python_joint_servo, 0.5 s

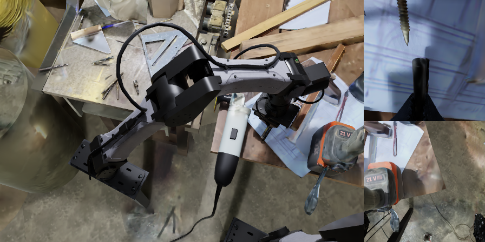R joints -41 90 110 -90 -17 -37, 273 -394 302, 44 2 -90, -1 -100 -2, 94. L joints -45 132 107 -60 7 -37, 314 -114 28, -3 -15 -99, -15 -98 15, 8. Camera -70 -31 801, 33 17 -93, 46 -89 0
right.servo_j([-0.714, 1.579, 1.920, -1.562, -0.303, -0.649])
right.gripper.move(0.094)
left.servo_j([-0.785, 2.304, 1.873, -1.047, 0.128, -0.646])
left.gripper.move(0.008)

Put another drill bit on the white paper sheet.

left.servo_j([-0.786, 2.305, 1.873, -1.044, 0.134, -0.651])
left.gripper.move(0.023)
